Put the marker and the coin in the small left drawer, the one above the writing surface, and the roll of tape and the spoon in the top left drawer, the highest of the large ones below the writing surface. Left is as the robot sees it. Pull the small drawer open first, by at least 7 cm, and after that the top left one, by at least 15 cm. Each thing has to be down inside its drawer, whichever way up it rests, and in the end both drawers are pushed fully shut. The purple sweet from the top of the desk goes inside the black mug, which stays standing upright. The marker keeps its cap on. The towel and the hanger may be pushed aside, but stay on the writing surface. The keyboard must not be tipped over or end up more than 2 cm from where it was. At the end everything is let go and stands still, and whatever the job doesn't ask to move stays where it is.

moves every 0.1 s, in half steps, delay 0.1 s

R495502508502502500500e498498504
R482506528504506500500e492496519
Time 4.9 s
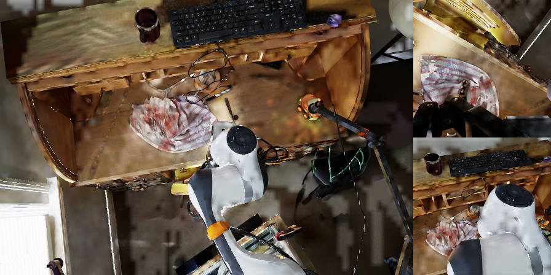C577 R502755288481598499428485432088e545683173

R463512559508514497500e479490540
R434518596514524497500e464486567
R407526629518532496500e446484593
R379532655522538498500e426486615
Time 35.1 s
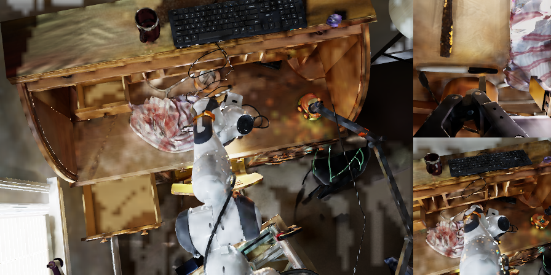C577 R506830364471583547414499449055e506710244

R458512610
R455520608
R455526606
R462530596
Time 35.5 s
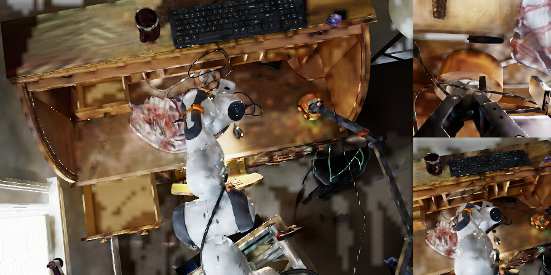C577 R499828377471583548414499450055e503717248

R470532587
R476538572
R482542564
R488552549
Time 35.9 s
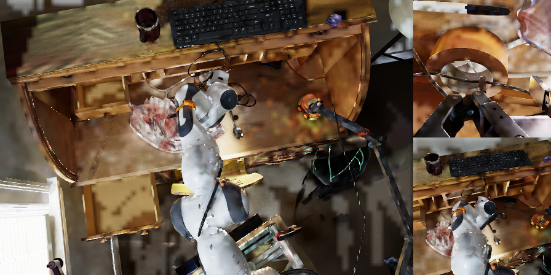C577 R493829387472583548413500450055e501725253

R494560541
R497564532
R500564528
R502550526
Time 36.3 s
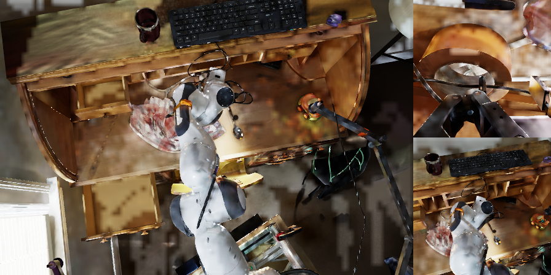C577 R492834389472583548414500450055e500730255

R502538524
R504530520
R504530518
R505530516
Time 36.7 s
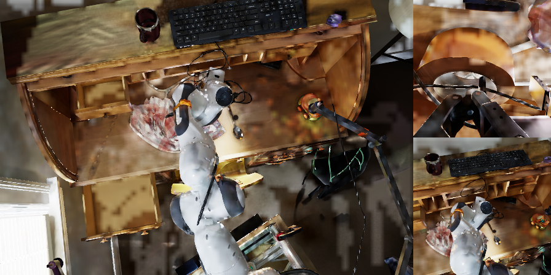C577 R492836390473583548414501450055e500733256

R505530516
R503528514
R501518512
R497506508
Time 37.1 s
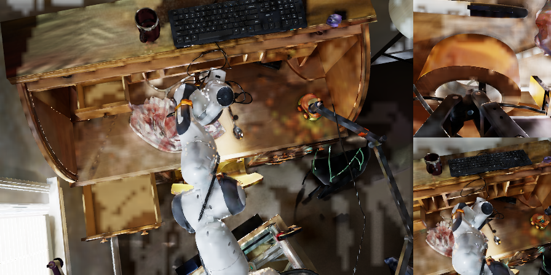C577 R493840392473584548413500450055e501736257

R495494507
R494488503
R496490498
R499494494
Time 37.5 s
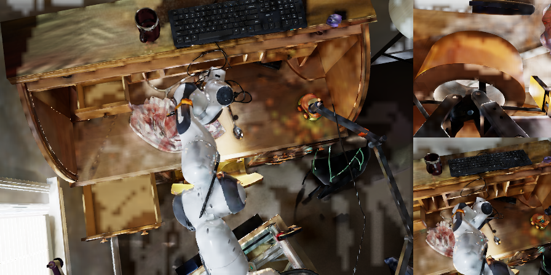C577 R492840393472583548413500450055e501738258

R501498492
R501498492
R501498492
R501498492
R501498492
R501498492
R501498492
R501498492
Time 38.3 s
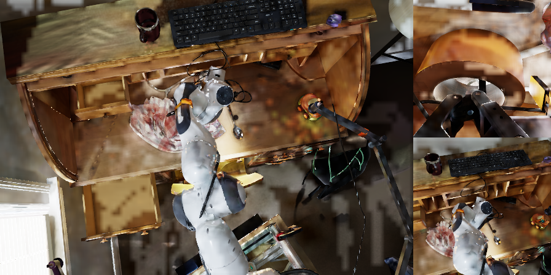C577 R492840393472583548413500450055e501738258

R499496494
R498498496
R498498498
hold
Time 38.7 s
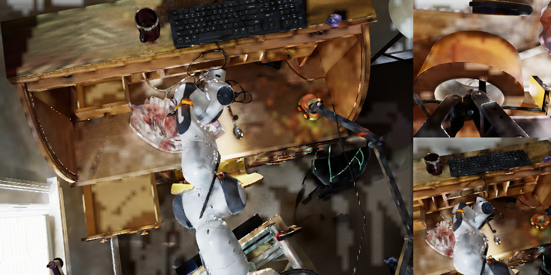C577 R492839392472583548413500450055e501737258

hold
hold
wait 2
R500500502502500500460
R500500502502500500460
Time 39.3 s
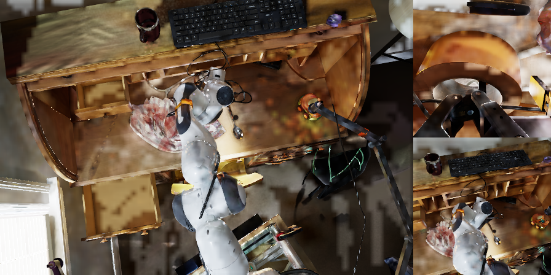C577 R492839392472583548413500450053e501736258

R500500502502500500460
R502500502502500500460
R502502500500500500470
R502502500500500500474
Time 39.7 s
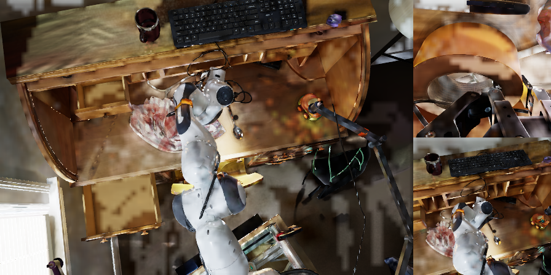C577 R492839392472583548413500450026e501736258

R502502500500500500474
R502502500500500500474
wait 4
R505488493
R509474487
R519466468
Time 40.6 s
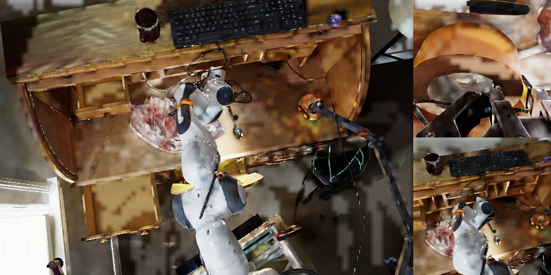C577 R493839392472583548413499450026e501735257

R528456453498500498490
R541454424496500496490
R551456399493500495490
R562460378491500493490
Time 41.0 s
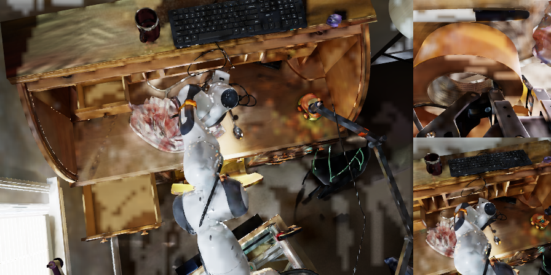C577 R497837386473585546413499450026e502729255

R564462366489500493490
R562454360487502493490
R558446358487502491490
R540418358485508491490
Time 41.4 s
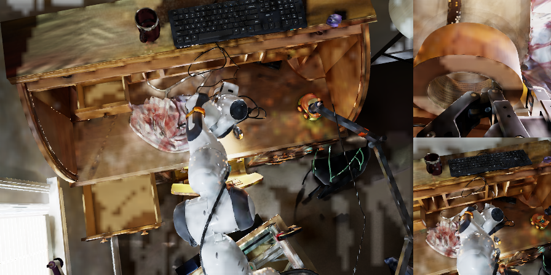C577 R508835366477589539413499451026e504713246

R519394356485512489490
R488368359483522491490
R460352361483526491490
R423366360486528495490
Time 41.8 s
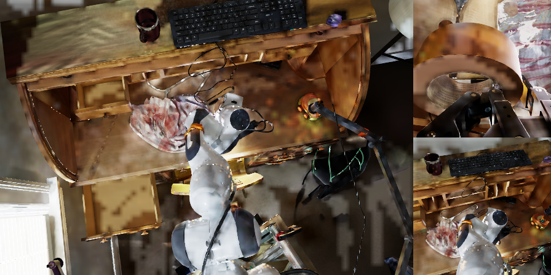C577 R511823349485594532411501454026e505700233

R399388360486528499490
R378430364490524503490
R366462373492520505490
R359484384497518506490
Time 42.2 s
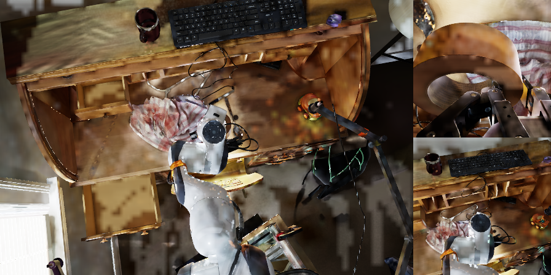C577 R496810328493596525407503463026e510688213

R358492398501516506490
R357494408503516506490
R356492416503516506490
R357492422505516506490
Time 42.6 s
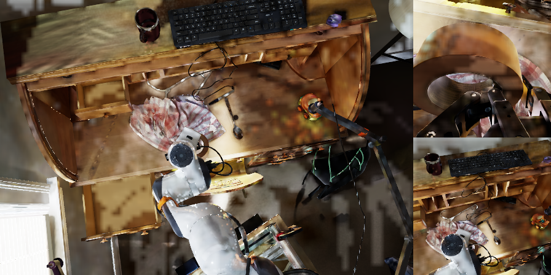C577 R474812308494597522405502468026e515684205

R353492425505516506490
R351494425504516504490
R351494427502516504490
R351498429502518502490
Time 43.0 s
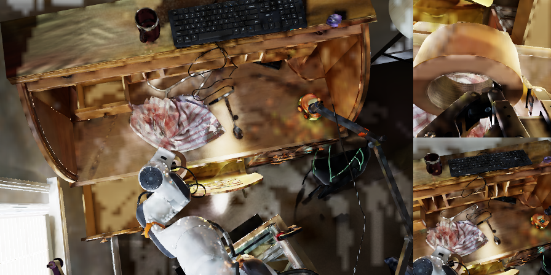C577 R451814291493598521404499471026e513684202

R354502433502518498490
R352514437504518496490
R348526441506518495490
R359562452514518497490
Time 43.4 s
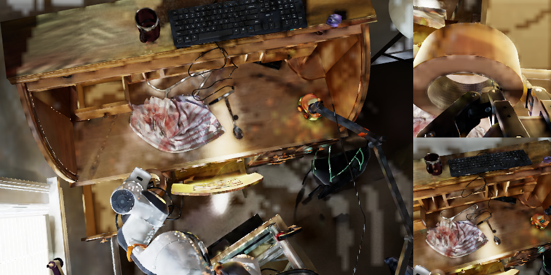C577 R430817274493598519403498475026e505685199

R370592463518516498490
R396630485526514502490
R418658503532512503490
R439666519532512503490
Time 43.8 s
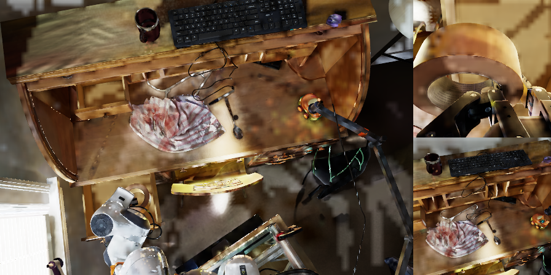C577 R414834261494596526402499478026e485694192

R450662528531510505490
R455648534525508506490
R457636536518506504490
R459624536512506505490
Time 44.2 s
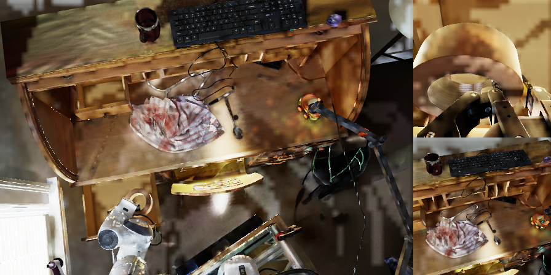C577 R413855260494593535402502480026e467708188

R459618536508506505490
R461592538507506507490
R461570536507506507490
R463548531505506508490
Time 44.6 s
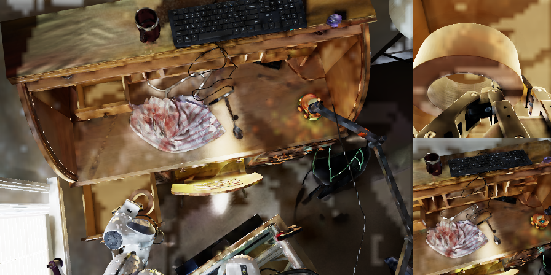C577 R413873261495592538402503480026e457723189

R462534527505506508490
R464528523503506508490
R468524523503506508490
R470518523505506508490
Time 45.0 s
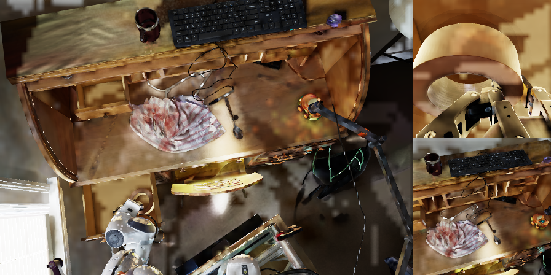C577 R412877261495592538402503480026e454728190

R472512523505506506490
R472506523505506506490
R470502521505506506490
R472502521503506506490
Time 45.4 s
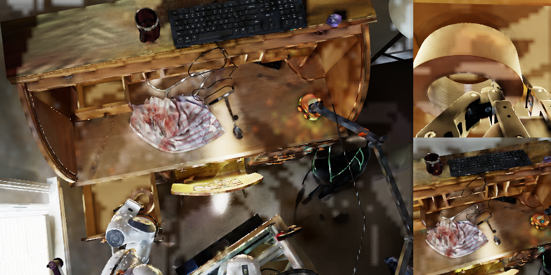C577 R412879262495592538402503480026e453729190

R472502521503506506490
R477502518503504506490
R487504515
R495502508
